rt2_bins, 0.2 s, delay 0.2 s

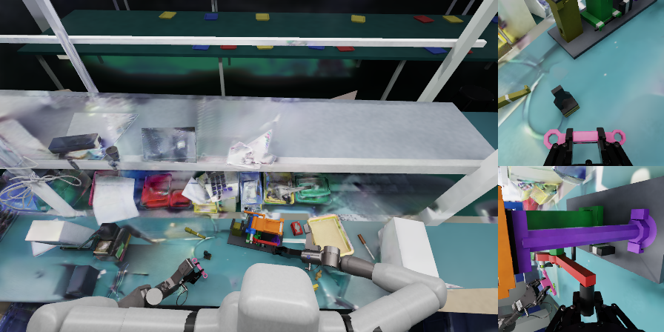R 334 -66 92, 26 85 -46, -9 -45 -89, 17. L 260 283 70, 60 -51 -61, -73 -67 -15, 29. Camera -52 57 1192, 63 0 -77, 2 -100 1

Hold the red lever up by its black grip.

0 130 141 149 150 124 128 255 133 113 138 146 97 99 255
